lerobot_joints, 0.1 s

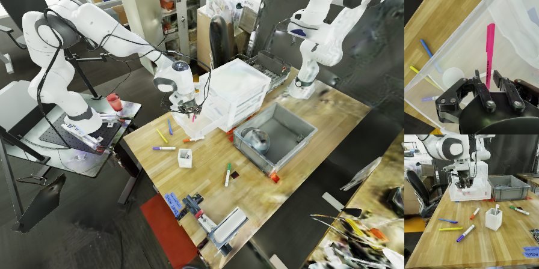R joints 14 27 0 -113 6 145 92, 622 163 154, 9 10 -99, 99 11 10, 32. Camera 861 -492 924, -16 57 -81, 97 26 0
{"j1.pos": 14.3, "j2.pos": 26.6, "j3.pos": -0.4, "j4.pos": -113.1, "j5.pos": 5.8, "j6.pos": 145.2, "j7.pos": 91.7, "grip.pos": 38}

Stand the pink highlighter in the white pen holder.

{"j1.pos": 4.0, "j2.pos": 28.7, "j3.pos": 6.2, "j4.pos": -107.8, "j5.pos": 18.4, "j6.pos": 136.6, "j7.pos": 77.0, "grip.pos": 39}
